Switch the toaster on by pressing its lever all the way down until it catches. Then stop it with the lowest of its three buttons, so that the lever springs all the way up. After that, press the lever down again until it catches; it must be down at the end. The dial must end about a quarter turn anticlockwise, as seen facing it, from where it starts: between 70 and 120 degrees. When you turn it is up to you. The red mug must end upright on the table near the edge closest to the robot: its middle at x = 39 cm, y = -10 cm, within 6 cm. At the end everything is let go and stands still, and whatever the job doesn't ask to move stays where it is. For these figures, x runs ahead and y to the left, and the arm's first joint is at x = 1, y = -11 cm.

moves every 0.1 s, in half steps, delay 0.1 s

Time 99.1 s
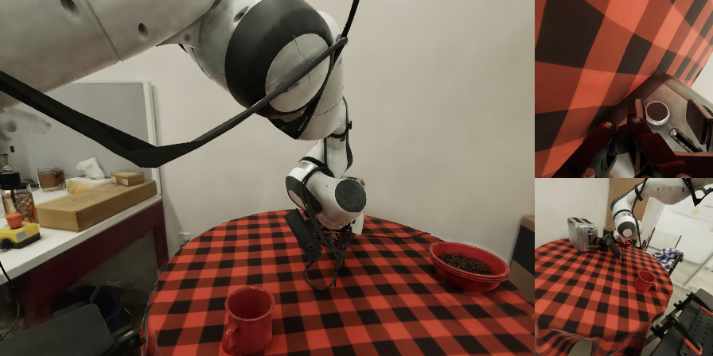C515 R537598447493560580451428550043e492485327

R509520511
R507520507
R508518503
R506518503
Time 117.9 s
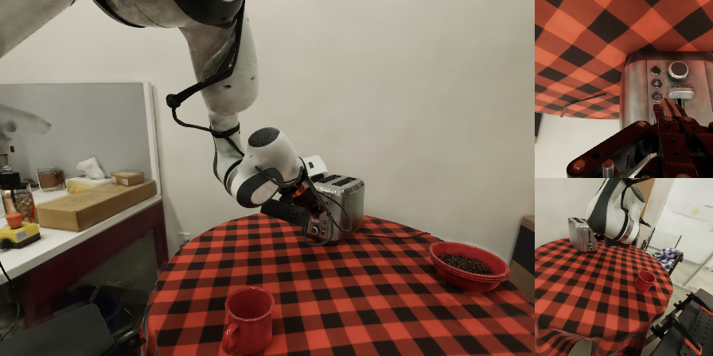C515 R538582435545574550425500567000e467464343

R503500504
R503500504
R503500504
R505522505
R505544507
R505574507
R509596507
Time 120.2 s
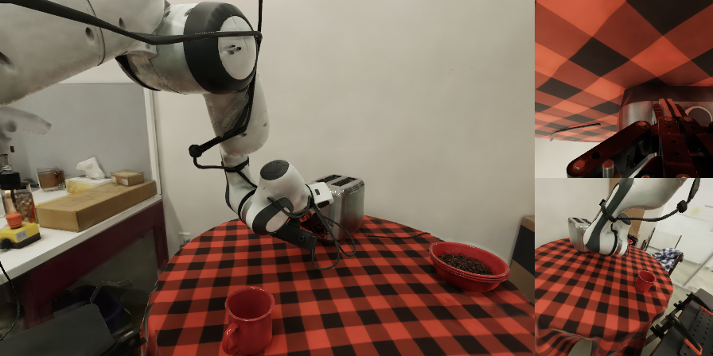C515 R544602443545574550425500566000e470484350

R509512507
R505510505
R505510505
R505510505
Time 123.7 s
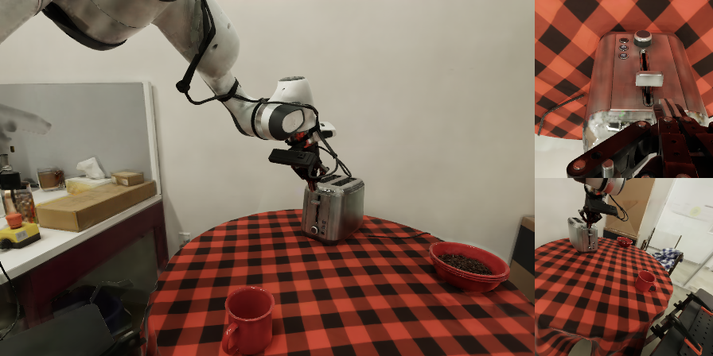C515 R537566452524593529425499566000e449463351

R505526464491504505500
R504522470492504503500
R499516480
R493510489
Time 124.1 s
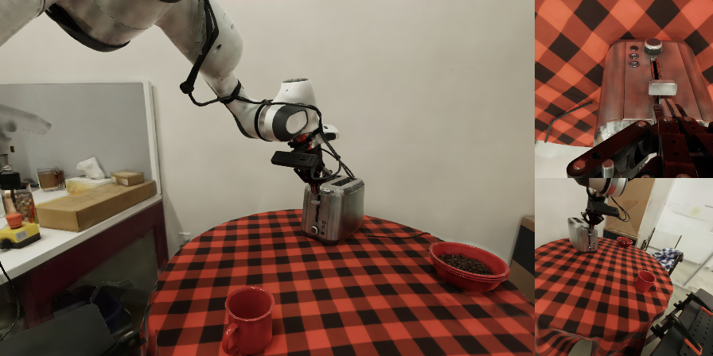C515 R539569448524594526426500567000e450464351

R491504495
R490500497
R494498497
R497496496
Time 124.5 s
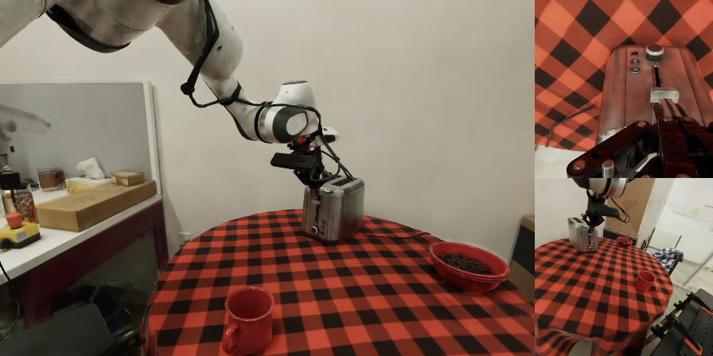C515 R538570448523594525426501567000e450464351

R496496497
R498494498
R498494498
R498494498
R498496498
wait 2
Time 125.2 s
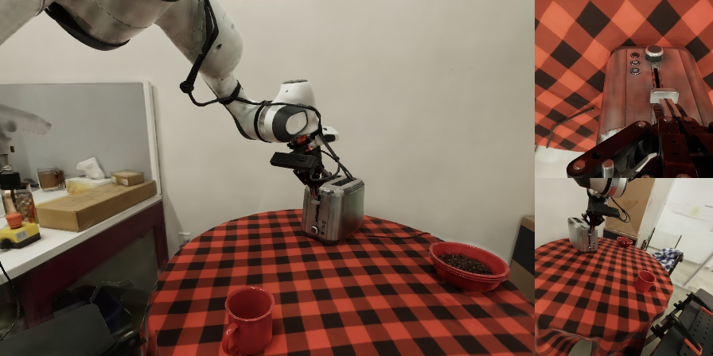C515 R538570447523594525426500567000e450463351

hold
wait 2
R501510504
R501522506
R501540506
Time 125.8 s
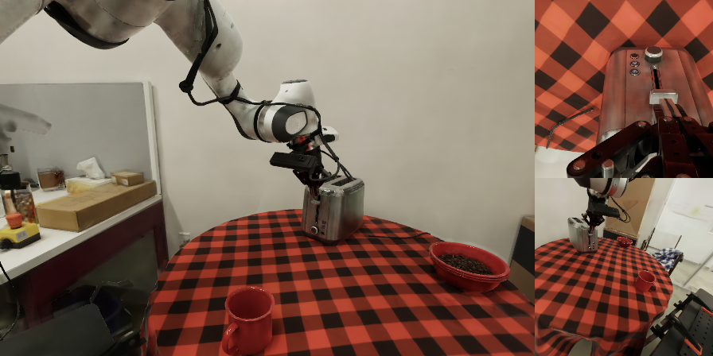C515 R538570447523594525426500567000e450463351

R503556506
R507564505
R511564506
R511546508
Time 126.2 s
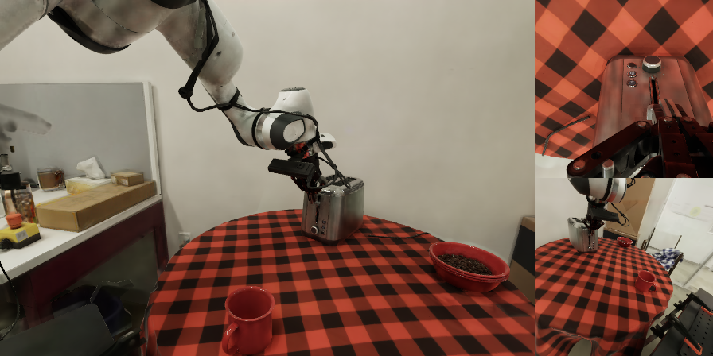C515 R536575447523594524426500567000e450465352

R511534508
R511524508
R511518508
R511518508
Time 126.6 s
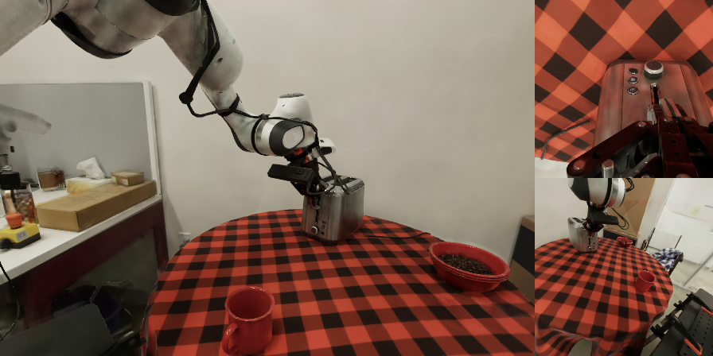C515 R536578446523594524426501567000e451467353

R511518508
R511518509
R511514509
R509520509
R507526509
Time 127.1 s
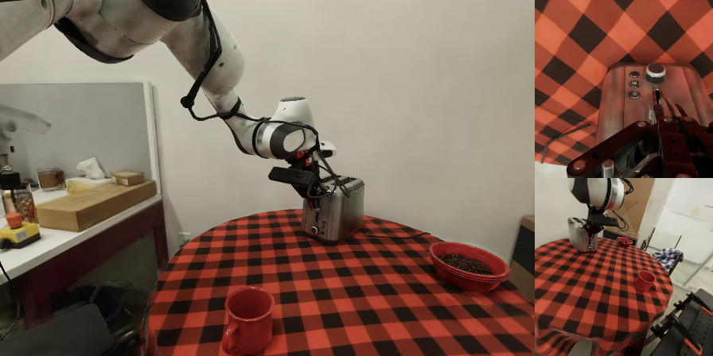C515 R537581447523594524426501568000e451468353

R505532507
R503536506
R503534506
R501534506
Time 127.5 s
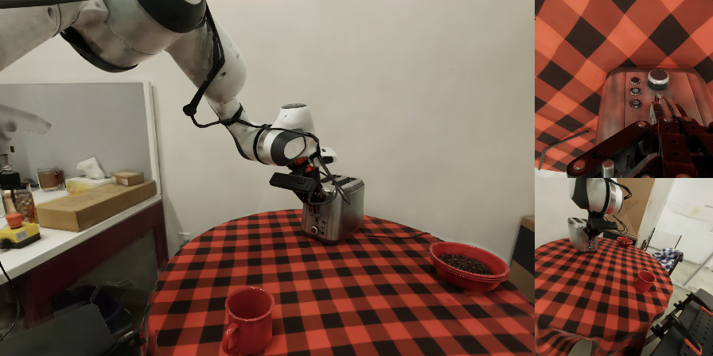C515 R538585447523594524426500568000e452471354

R501532506
R501530506
R501526506
R501522506
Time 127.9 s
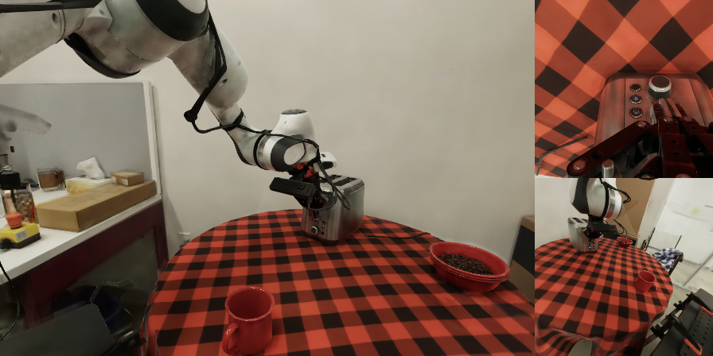C515 R538589447523594524426500568000e453474355

R501516506
R501510506
R501508506
R501508506
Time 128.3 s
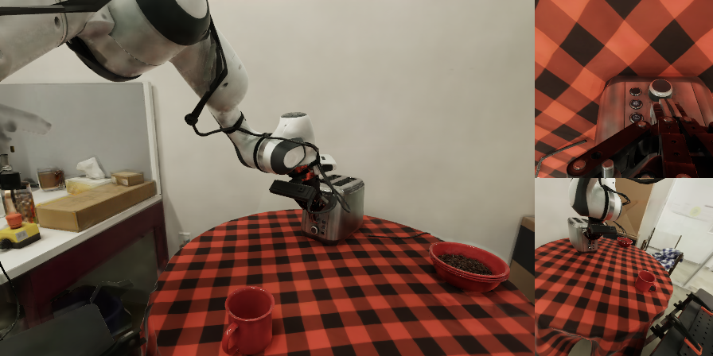C515 R538590447523594524426500568000e453475355

R500488502
R496466499502498498500
R490448487509498493500
R482432471516498486500
R466426451520498482500
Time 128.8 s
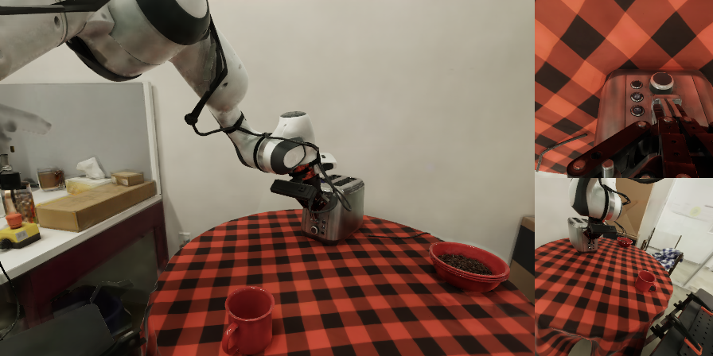C515 R539588448526593527426501568000e453474355

R450426435523498481500
R442434434518496486500
R442442436513496490500
R452454447507496495500
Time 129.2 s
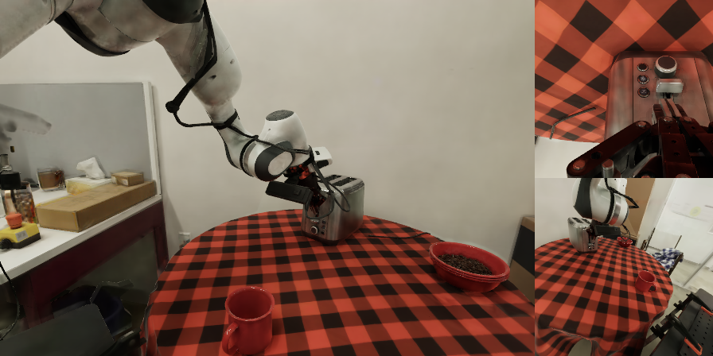C515 R538581444536585538427501568000e452466352

R463462459
R470470470
R473474476
R474476481
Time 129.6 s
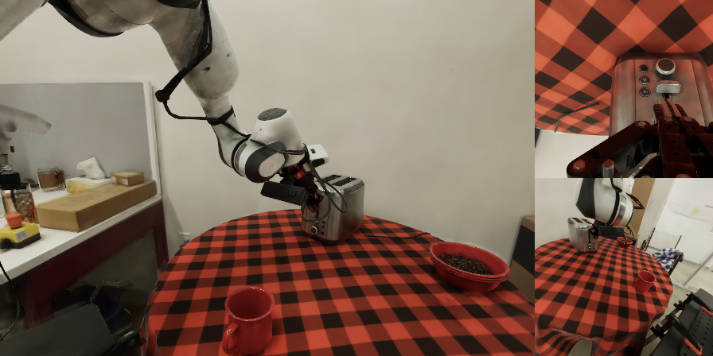C515 R536579440537584540426501568000e452461349

R476480483
R482486484
R490494487
R495500491
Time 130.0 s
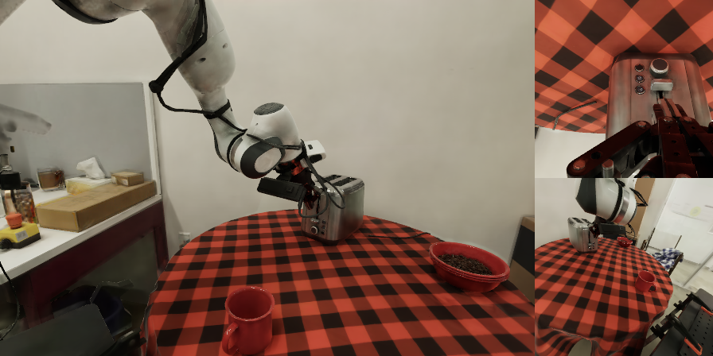C515 R533576439536584541425500567000e451458347

R500504498
R502506502
R503504504
R503504506
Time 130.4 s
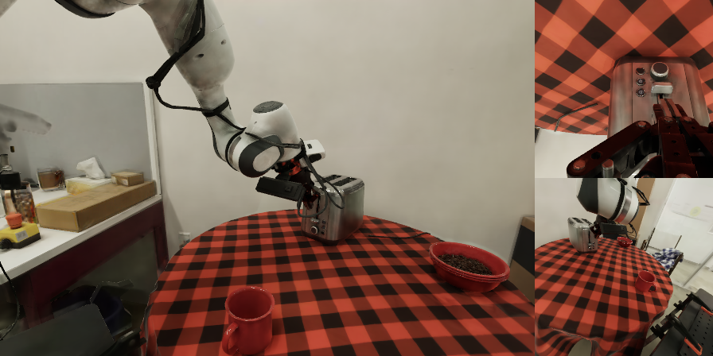C515 R532576438536584540425500567000e451457346

R503504506
R503504506
R503504506
R503504504
R505504505
R505504505
R505502505
R495484493502502500540
R484466480502502500540
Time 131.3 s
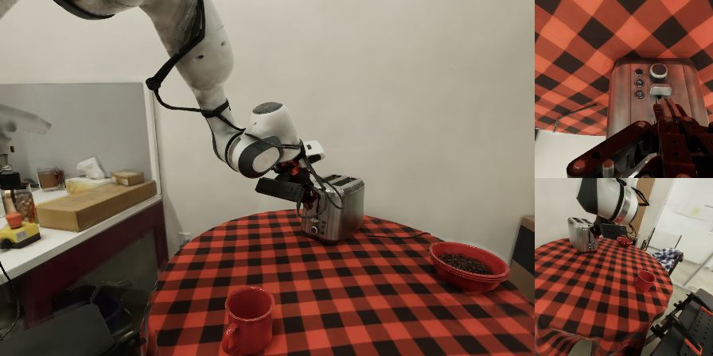C515 R532576438536584540425500566001e451457347

R470446466500502500540
R454428448500502500540
R447426441500502502540
R445432438499502504540
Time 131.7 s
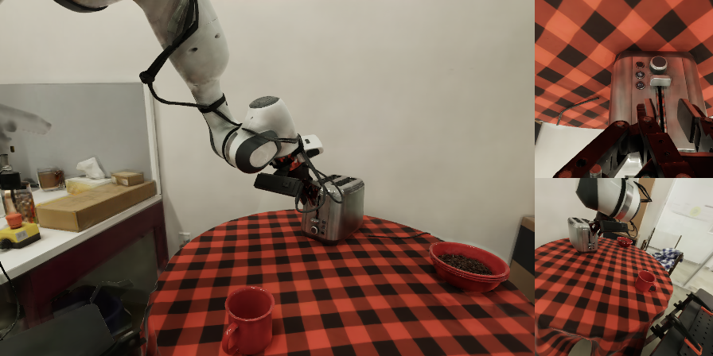C515 R531571437538583541426501567032e448454345

R456454448499502504540
R467472455499502504540
R476488465499502506535
R482494471499502504527
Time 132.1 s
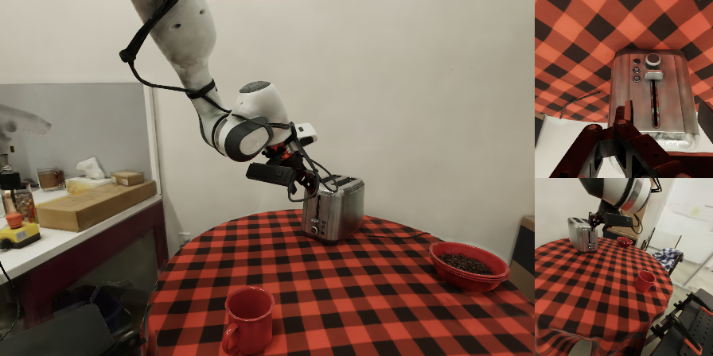C515 R527564433538583541425501567066e444447341

R485496476499502504518
R487494478499502504510
R488492482
R489490489
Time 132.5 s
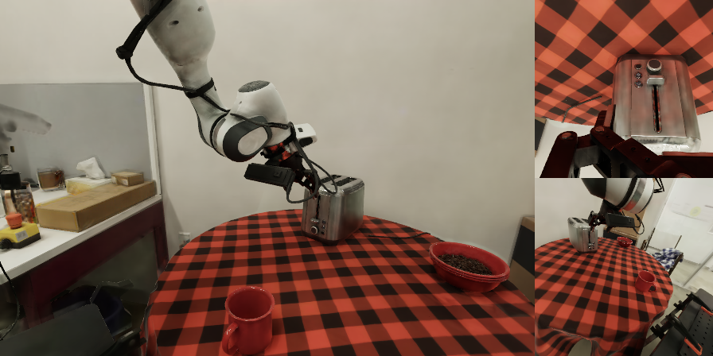C515 R526565431537584540426501567088e444446340

R493494495
R494498499
hold
R499504504
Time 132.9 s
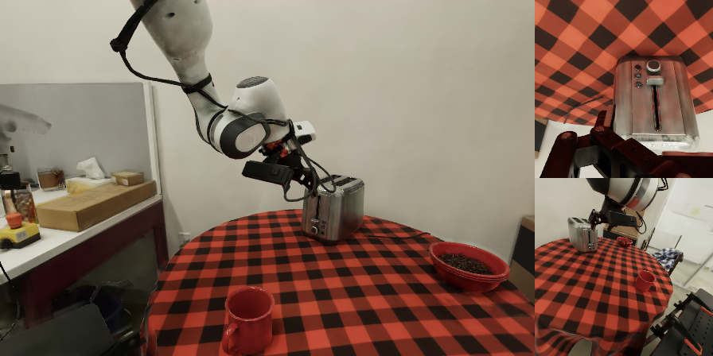C515 R525563429536584540426499568088e443444338

R501504504
R503504504
R504504503
R504504503
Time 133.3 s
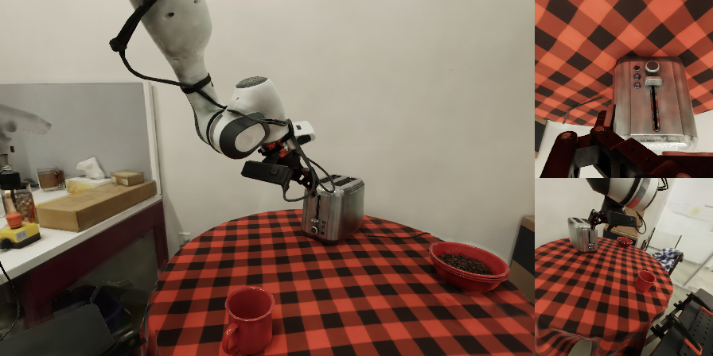C515 R524563429536584540426500567088e443444338

R504504503
R504504503
R504504501
R506504501
R506502503
R506502503
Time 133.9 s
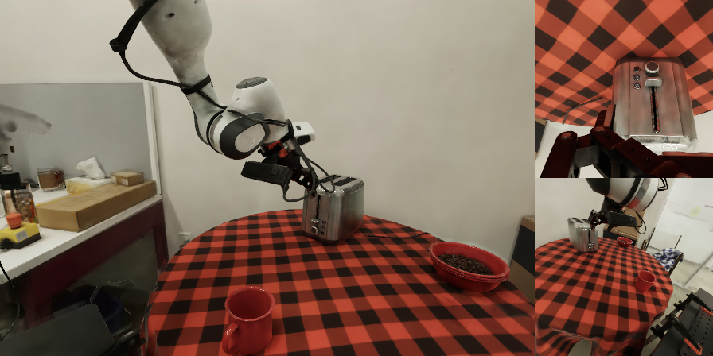C515 R524564429536584540426500567088e443444338

R506500503
R506498503
R503498504
R503498504
hold
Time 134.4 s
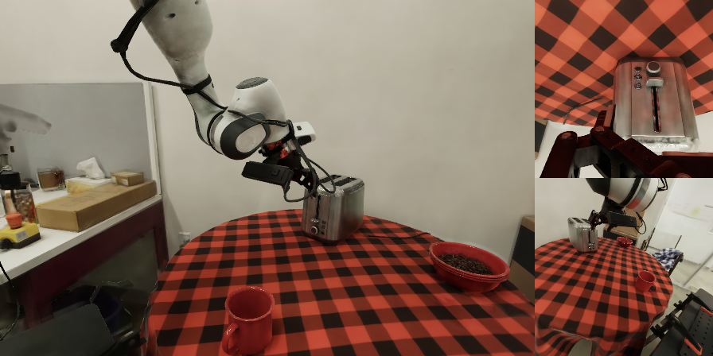C515 R525564429536584540426500567088e443445338

hold
hold
hold
hold
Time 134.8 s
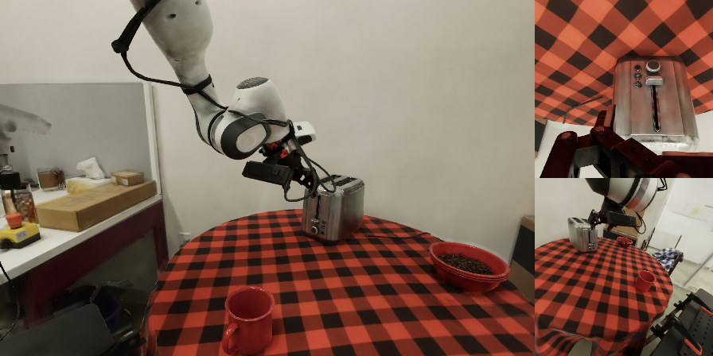C515 R525564430536584540426500567088e443445338

done
